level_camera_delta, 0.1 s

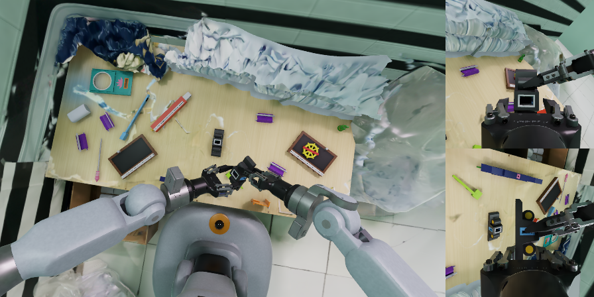R 63 718 -17, -64 66 39, -73 -69 -3, 35. L 42 730 -37, 82 53 22, 52 -52 -68, 62. Camera 987, -1 100 6, 100 1 0

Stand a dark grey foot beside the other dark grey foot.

R500500500500500500465 L503502501500500500495
